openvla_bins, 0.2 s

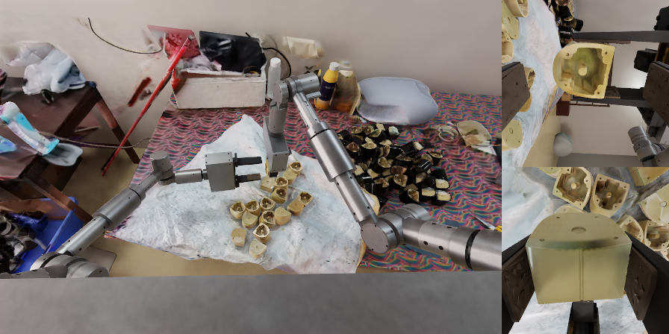R 69 2 793, 0 59 80, 13 80 -59, 46. L 21 6 791, 99 -11 9, 1 -63 -78, 78. Base. Camera 798, 0 -59 -81

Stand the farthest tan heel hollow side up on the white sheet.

128 128 128 128 128 128 4 128 128 128 128 128 128 248 128 128 128
